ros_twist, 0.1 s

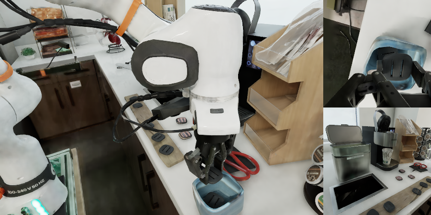R 419 -284 109, 1 -2 -100, 97 23 1, 44. Camera 206 -551 478, 32 81 -49, 91 -42 -9

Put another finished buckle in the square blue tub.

twist: {linear: {x: -0.001, y: -0.008, z: -0.023}, angular: {x: 0.00, y: 0.04, z: 0.03}}
gripper: {position: 0.003}
